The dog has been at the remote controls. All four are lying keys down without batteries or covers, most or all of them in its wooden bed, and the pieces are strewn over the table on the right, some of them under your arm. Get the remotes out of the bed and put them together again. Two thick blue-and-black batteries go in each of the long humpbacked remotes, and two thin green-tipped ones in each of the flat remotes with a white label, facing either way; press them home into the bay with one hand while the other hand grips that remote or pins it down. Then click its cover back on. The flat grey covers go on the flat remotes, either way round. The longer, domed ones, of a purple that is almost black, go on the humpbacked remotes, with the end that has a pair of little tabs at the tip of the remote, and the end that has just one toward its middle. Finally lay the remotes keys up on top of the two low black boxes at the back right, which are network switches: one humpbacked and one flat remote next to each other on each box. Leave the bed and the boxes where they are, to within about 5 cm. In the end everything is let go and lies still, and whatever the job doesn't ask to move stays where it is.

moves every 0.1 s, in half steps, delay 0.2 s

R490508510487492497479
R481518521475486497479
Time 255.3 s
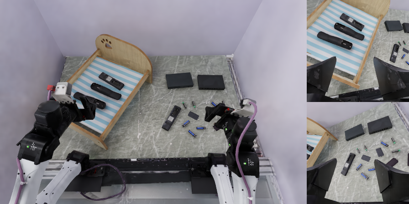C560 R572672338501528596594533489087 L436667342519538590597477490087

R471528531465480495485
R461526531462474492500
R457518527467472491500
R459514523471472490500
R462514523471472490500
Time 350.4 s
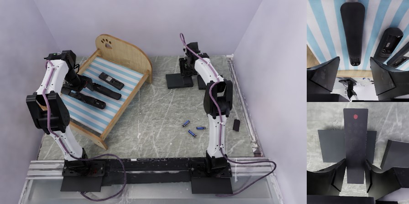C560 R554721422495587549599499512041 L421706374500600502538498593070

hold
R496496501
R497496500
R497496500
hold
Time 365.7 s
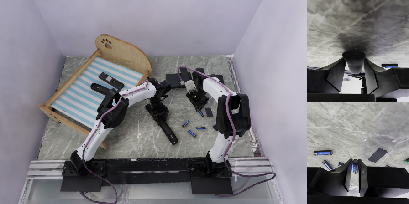C560 R567729368499600508582496558013 L517740353514597480585499552041

R443462464528514509490
R452462475526510507490
R451460480527512511490
R448464480525514516490
R437468466523514520490
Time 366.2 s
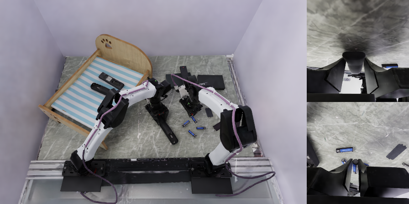C560 R556726358496599516583495555013 L517740353514597480585499552041

R448466477522512518490
R445466480521512516490
R441470478520512515490
R430476464517510512490
R447476473516508510490
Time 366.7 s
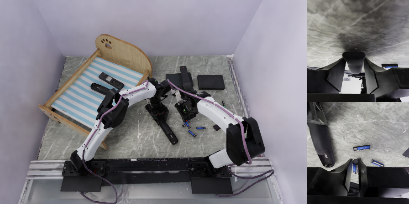C560 R545723349488596524587498550013 L517740353514597480585499552041

R455478480516510507490
R463482486515512506490
R463486486515512503490
R463486486515508503490
R471484495515510503490
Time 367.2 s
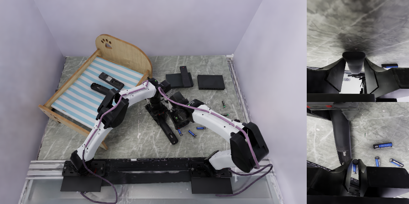C560 R535724339485596525587501550013 L517740353514597480585499552041

R477482500515510503490
R485480510515508503490
R493486516515506503490
R498492520515506503490
R499496521515504503490
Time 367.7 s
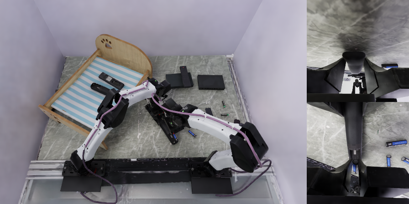C560 R529725334485596525587501548013 L517740353514597480585499552041

R498498522514504504490
R495498522514502504490
R493494523514502504490
R495490522513502503490
R495486522513502503490
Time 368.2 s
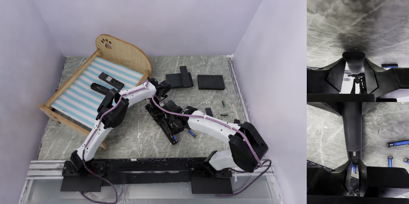C560 R530728334485595526588501547013 L517740353514597480585499552041

R495486522513502503490
R496486521511502501490
R498486520511502501490
R499486518511502501490
R497488515508502501490
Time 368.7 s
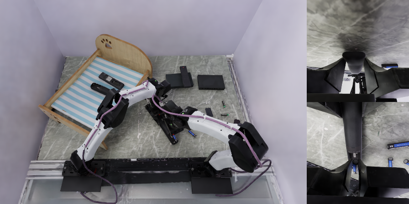C560 R529728335485595527588501547013 L517740353514597480585499552041

R497488513507502502490
R496490508
R497490505
R495490504
R497494503
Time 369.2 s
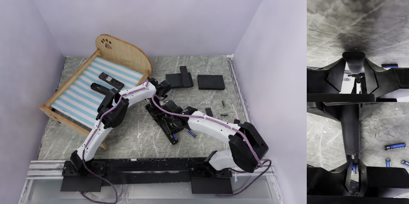C560 R530728336486594530589499547013 L517740353514597480585499552041

R497496503
hold
hold
hold
hold
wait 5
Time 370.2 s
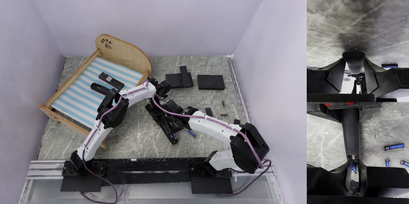C560 R529726337484594532589499546013 L517740353514597480585499552041

hold
R498514501
R495524504
R497528500
R502532493
R509530485
R515532477
R520532471496500495490
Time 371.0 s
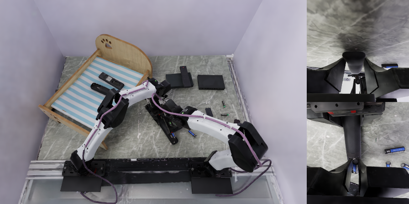C560 R528727338483593533589500546013 L517740353514597480585499552041

R521528468
R516522472
R514522479
R512520483
R513522484
